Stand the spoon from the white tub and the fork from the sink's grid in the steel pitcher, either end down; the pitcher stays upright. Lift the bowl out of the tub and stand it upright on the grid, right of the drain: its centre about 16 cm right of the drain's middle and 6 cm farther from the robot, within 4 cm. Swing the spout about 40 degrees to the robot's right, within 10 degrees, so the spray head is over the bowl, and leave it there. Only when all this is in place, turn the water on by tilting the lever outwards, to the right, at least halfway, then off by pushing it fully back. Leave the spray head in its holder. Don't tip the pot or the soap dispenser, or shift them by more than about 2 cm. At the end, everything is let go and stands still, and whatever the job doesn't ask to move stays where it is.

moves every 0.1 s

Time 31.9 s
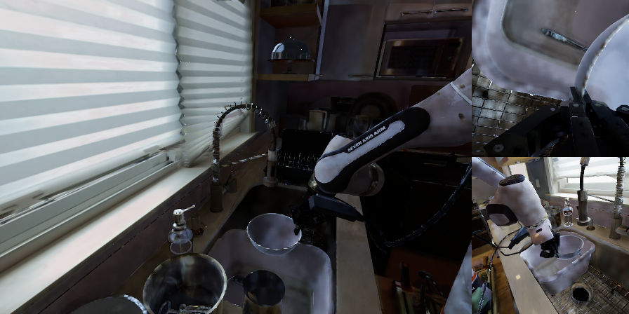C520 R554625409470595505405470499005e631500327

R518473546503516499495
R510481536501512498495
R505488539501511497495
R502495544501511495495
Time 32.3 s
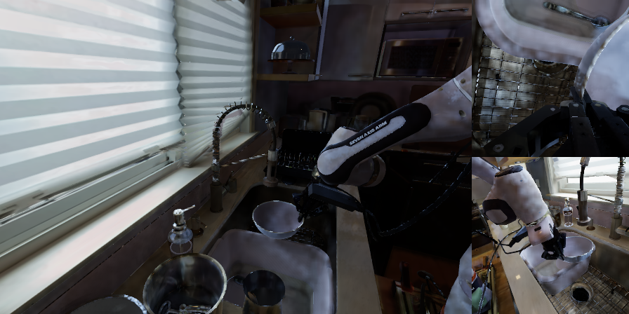C520 R558621419472595511405471512005e630500327

R501499551502513494495
R499500545502510495495
R498505546501509496495
R497509548501509496495
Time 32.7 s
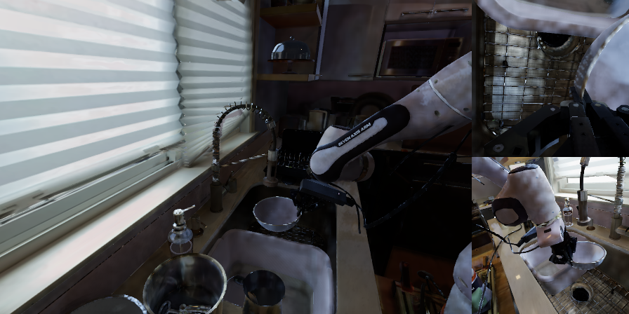C520 R560623430478597514406476522005e624500335

R497513553502510496495
R496510546502508497495
R495516544501507498495
R495520543500506498495
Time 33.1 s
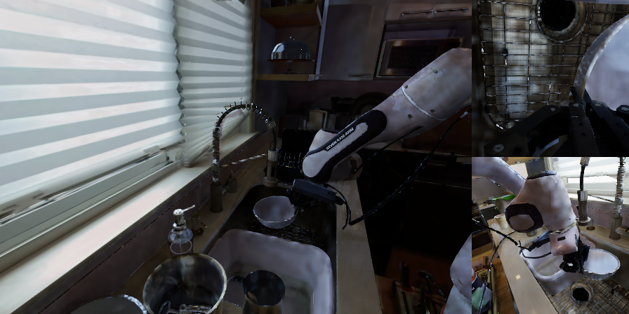C520 R561629440483597515407479531005e619501346

R496524545500506499495
R496519540500504499495
R496523538499503500495
R496526538
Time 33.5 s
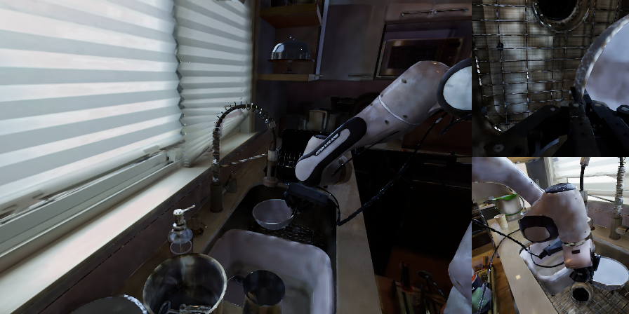C520 R560638448484598513408481535005e614505357

R497531539499502501495
R497525533
R497528533498500502495
R496530533498499502495
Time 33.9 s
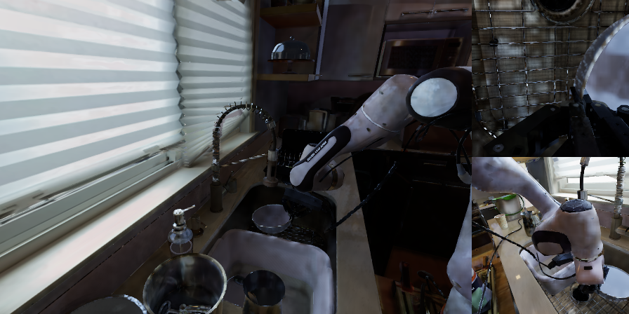C520 R561648455485598510409482538005e610510368

R496531534498499502495
R496526531
R495525525500499502495
R495522520
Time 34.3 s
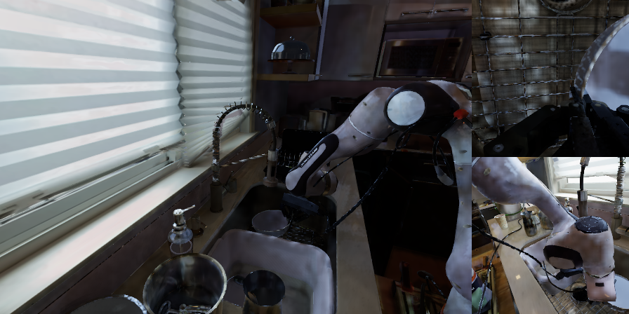C520 R561658460485599507410483539005e607516377

R495518516
R496514514
R496510513501499503495
R496506512501499503495
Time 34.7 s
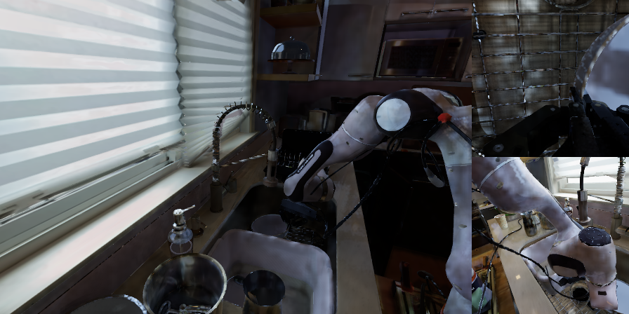C520 R561665461484599507410483539005e605520382

R496504512501499503495
R496503511501499502495
R496502511501498502495
R495503511501498502495
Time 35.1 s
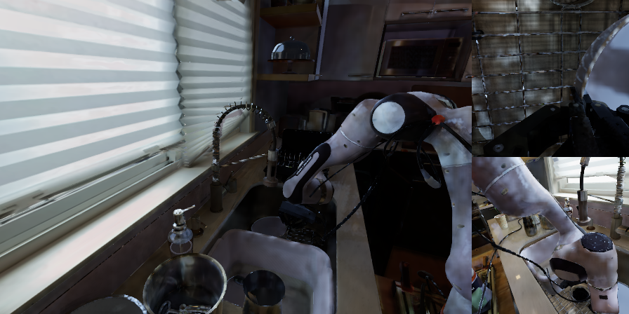C520 R561668462484599506410483540005e605522384

R496500510502498502495
R496498510502499503495
R496495509502499503495
R496493509502499502495
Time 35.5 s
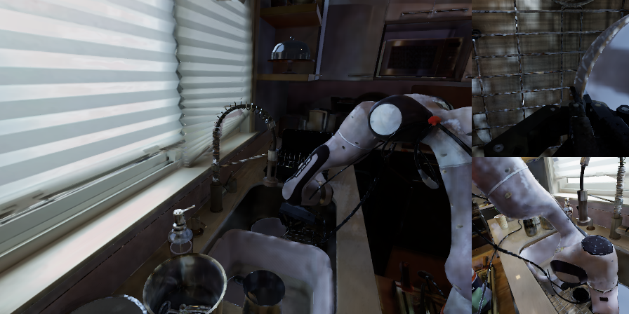C520 R561670462484599506410483540005e605524385

R497493509502498502495
R497492509502498502495
R497494507
R499495504
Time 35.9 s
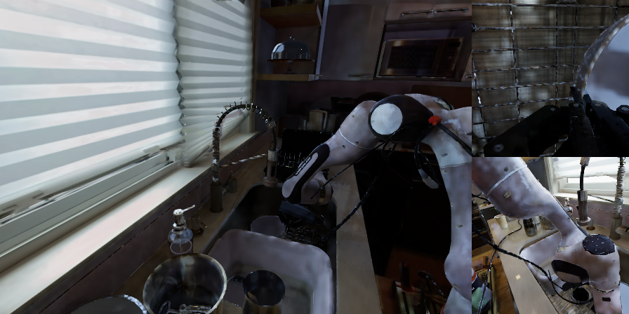C520 R560668464483598508410481538005e605524385

R500497501
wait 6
R501502499
R501505499
R501507499
R501510499
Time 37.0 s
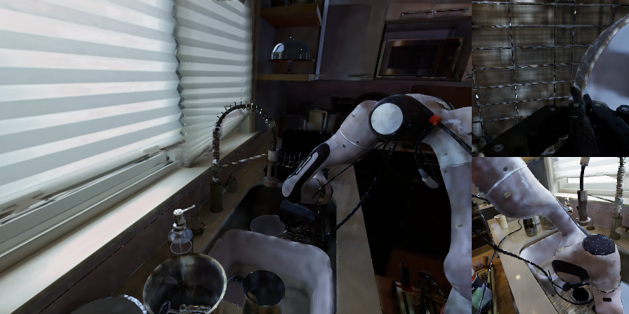C520 R560668465482598508410480538005e606524385

R501513499
R500513500
R500514500
R499514500
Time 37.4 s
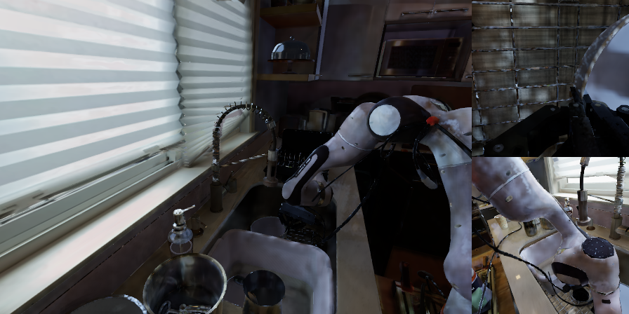C520 R560670464482598508409481538005e605525386

R499513501
R499513501
R499515501
R499516501
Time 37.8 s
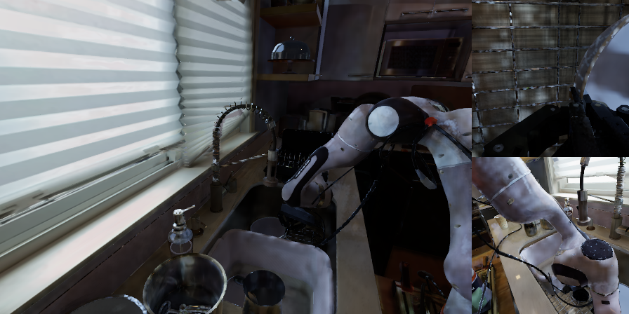C520 R560672464482598509410480538005e605525387

R500515501499500500532
R500515500499500500532
R500500500500500500529
R500500500500500500520
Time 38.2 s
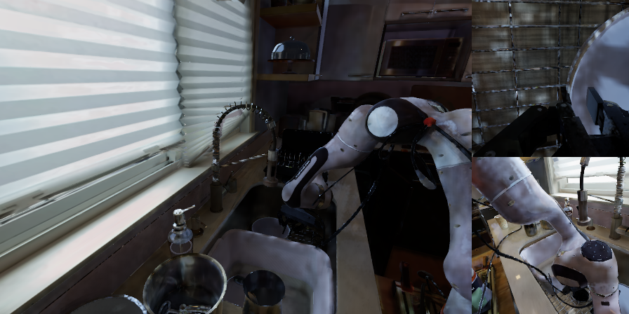C520 R560672465482598509410480538028e605526387

R500500499500500500512
R500502498
R501504497
R502505496
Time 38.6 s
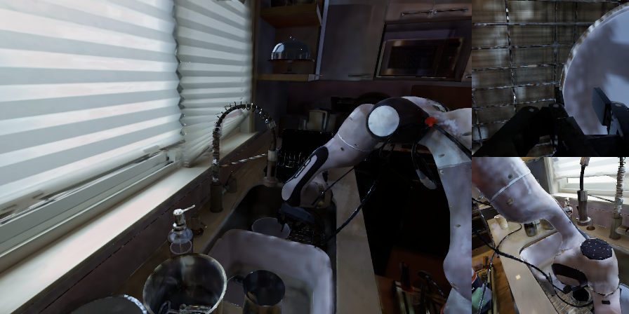C520 R560671465481598510410479538036e605525387

R502505496
R506481493
R510458490499498499500
R509444473499492496500
R508437455499485492500
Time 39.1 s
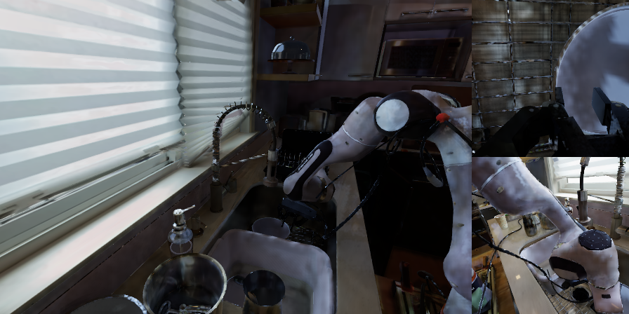C520 R559662464481598510408479534036e607520381

R506442439500480488500
R506450429501477486500
R505456426501476486495
R506460427501477486495
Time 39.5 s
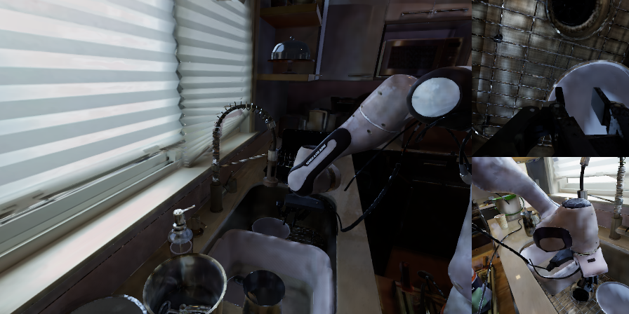C520 R557647446489599508401488510033e610509364

R507465436502479487494
R507470443502481488500
R507476452502484489500
R503481454502484490500
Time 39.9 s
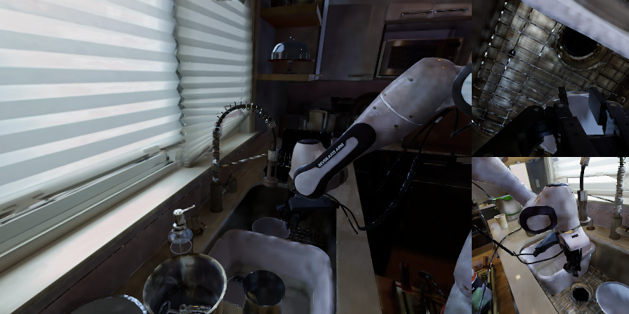C520 R555638430497600509401498488029e614503350

R499484454502483490500
R498487459502485491500
R495492458502483491500
R493495458503482491500
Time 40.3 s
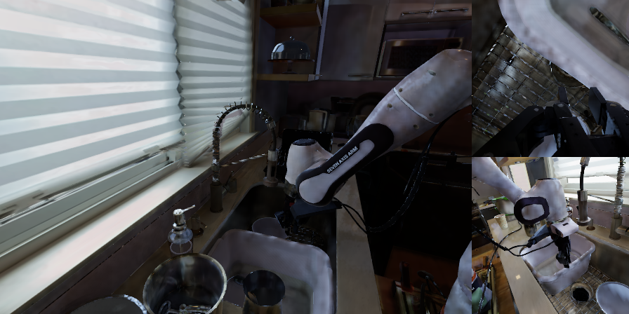C520 R551635418502599510404505471029e617501343

R493498463502483492500
R491505464502482492500
R489510466502480492500
R492510474502483493500
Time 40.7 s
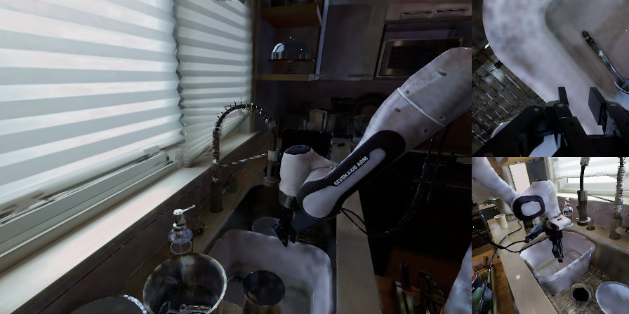C520 R547637406505599512412511454029e616501339

R490518476501481492500
R487526479501479491500
R489524486500483492500
R487532488499482492500
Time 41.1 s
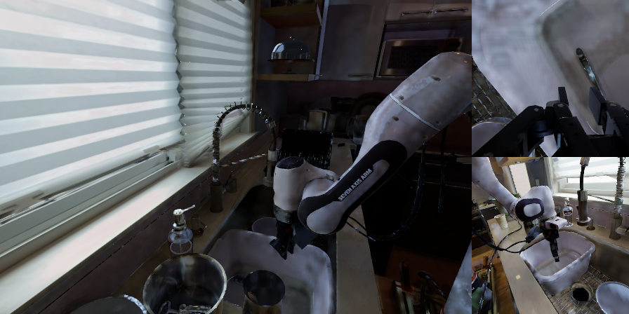C520 R544642399510598514423517439029e613501341

R483537492499480492500
R484532496500483493500
R482538497499483493500
R481543497499481492500
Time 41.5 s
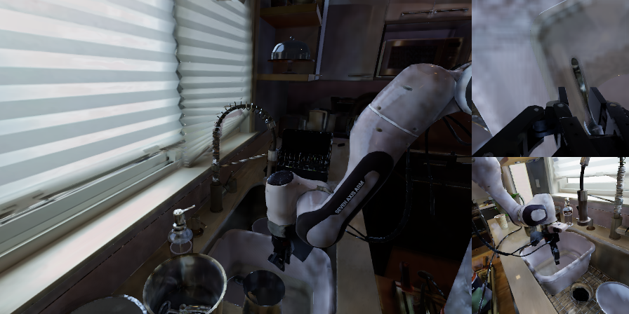C520 R542651396515598515436521426029e607504348

R482538499499483493500
R482543500499483493500
R483546501499483493500
R484545503499483493500
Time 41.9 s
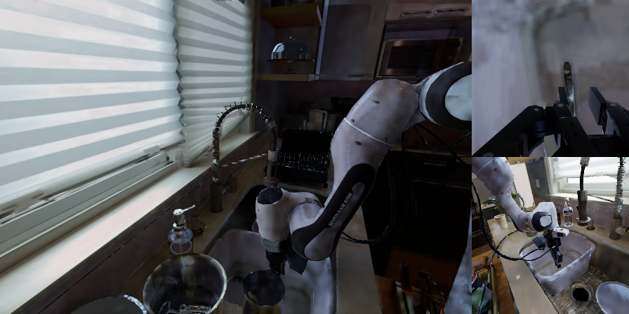C520 R539661394519597516451523416029e598509356

R488544507499487495500
R491540511500491496500
R494535514501494497500
R496529514502496498500
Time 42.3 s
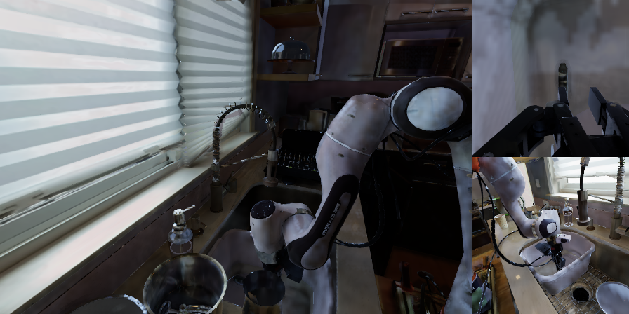C520 R538671394521597516459523412029e592515362

R496524513502497499500
R496520511502498499500
R496518510
R496516509503499499500
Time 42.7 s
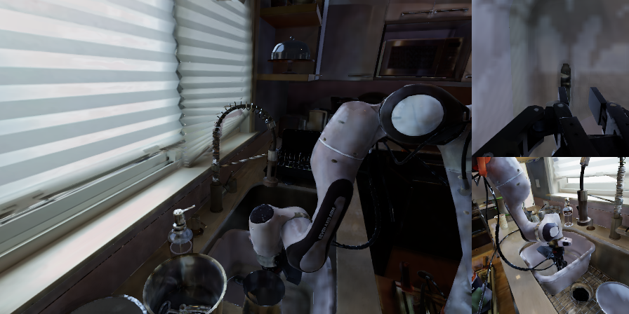C520 R538676396521597515461523411029e589518365

R496516509503499499500
R497516509503499499500
R497514508
R497512508
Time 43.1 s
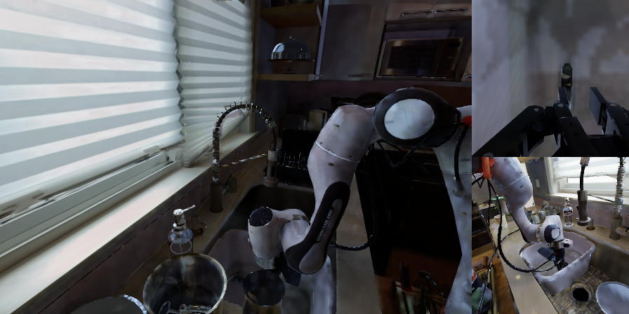C520 R537678397522596515462523410029e587519366

R497509507
R497508507
R498507507503500500500
R498506507503500500500
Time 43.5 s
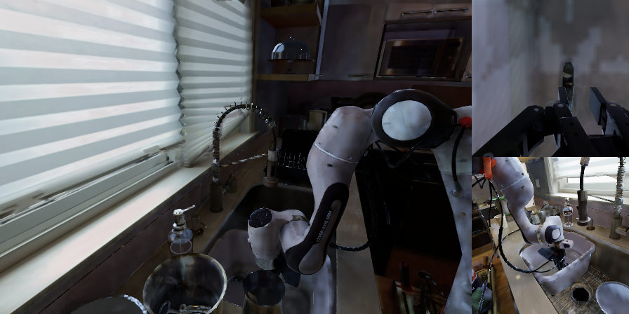C520 R537679397521596516463524410029e586520367

R498506505
R498505503
R499503501
hold
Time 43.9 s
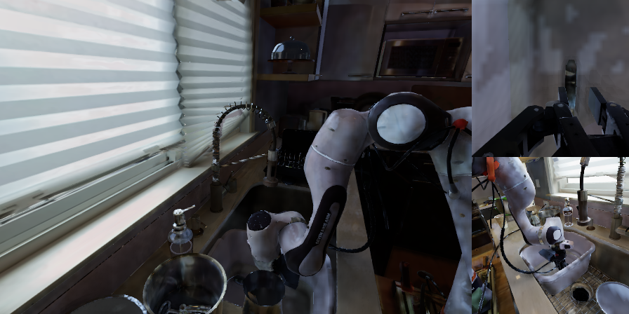C520 R537680398522596518462525411029e585521367

hold
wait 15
R502501503
R502505507500499500500
R503508507
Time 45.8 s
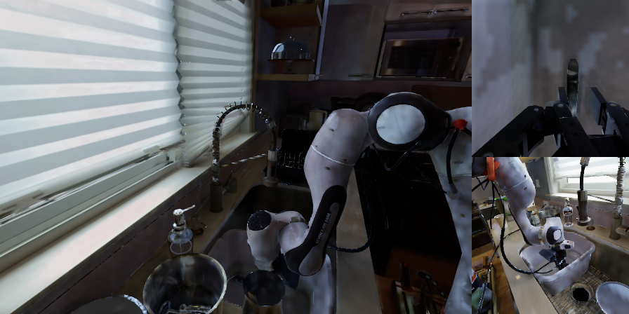C520 R537680399522596518462525411029e585522367

R502511506
R501513504
R500515503
R500516502
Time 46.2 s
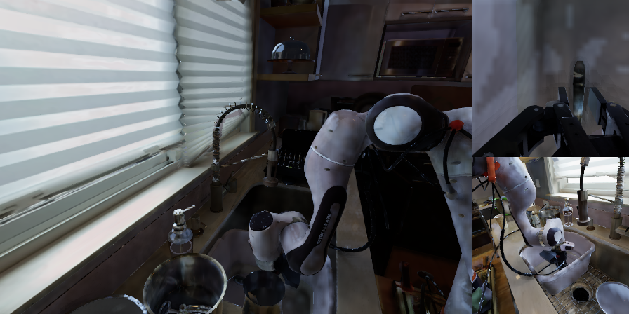C520 R538682400521596519463526411029e585522368

R499517502
R497517502
R496517502
R495517503500500500491
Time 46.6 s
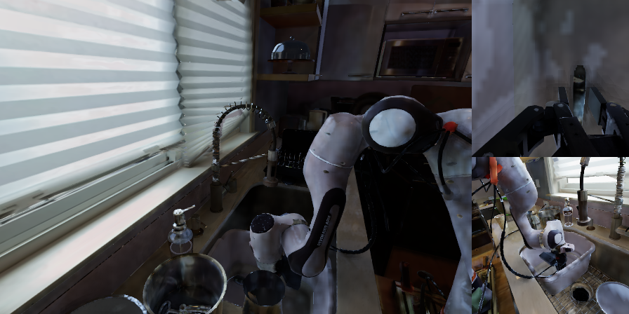C520 R539684400521596518464525410028e584523369

R494516503500500500491
R494515503500500500488
R494515503500500500495
R494516503500501500492
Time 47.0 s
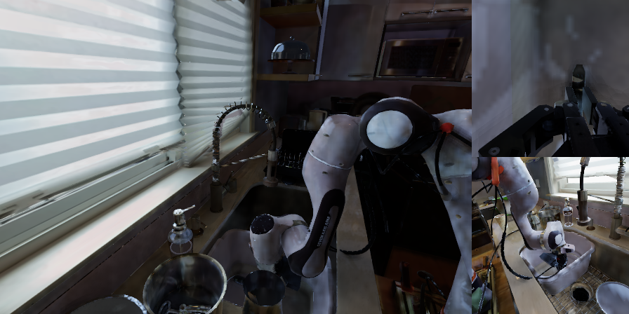C520 R538685400521596518464525410014e583524369

R495516503
R495516503500501499493
R495515502
R495514502e490512505
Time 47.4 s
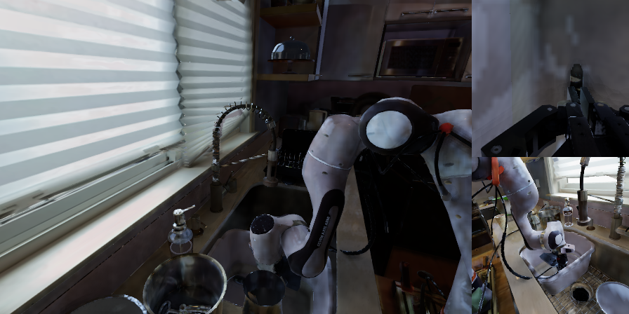C520 R538685401520596518464525410009e583524370

R495514502
R496514501
R496514501
R497514501
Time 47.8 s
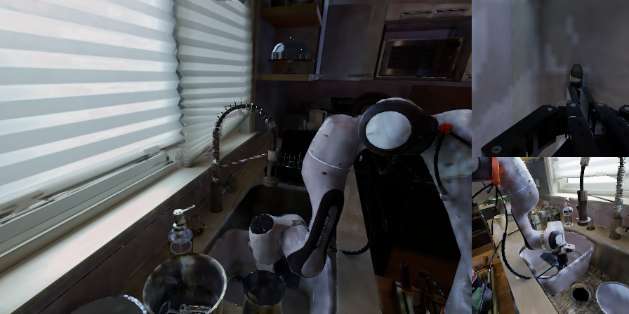C520 R538685401520596518464525410009e583525370

R498514500
R499514500
R499512500500500499491
R500510499500500499491
